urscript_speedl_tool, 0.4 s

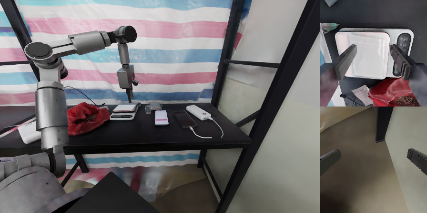R 340 702 192, 14 82 56, 97 -1 -23, 92. L -169 227 587, 0 99 10, 1 10 -99, 47. Base. Head 33 26. Camera 327, 0 43 90, 100 0 0

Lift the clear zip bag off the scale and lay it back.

speedl(in_tool([0.000, 0.000, 0.000, 0.00, 0.00, 0.00]), a=5) # right
rq_move(0) # right
speedl(in_tool([0.112, 0.066, -0.121, 0.01, 0.00, 0.00]), a=5) # left
rq_move(127) # left
set_base([0.000, 0.000, 0.000])
set_head([0.00, 0.00])
